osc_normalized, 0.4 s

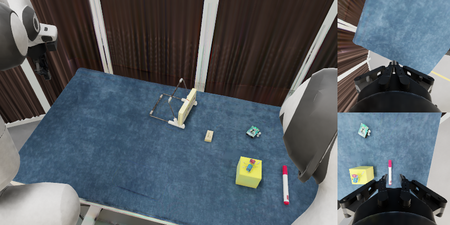R 444 -389 132, 1 3 -100, 5 -100 -3, 38. L 513 560 204, 0 1 -100, -88 -48 -1, 1. Camera -99 -95 872, 63 18 -75, 28 -96 0

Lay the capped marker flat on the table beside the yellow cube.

[0.005, -0.009, 0.022, -0.006, -0.002, -0.003, 0.10, 0.000, 0.000, 0.000, 0.000, 0.000, 0.000, 1.00]
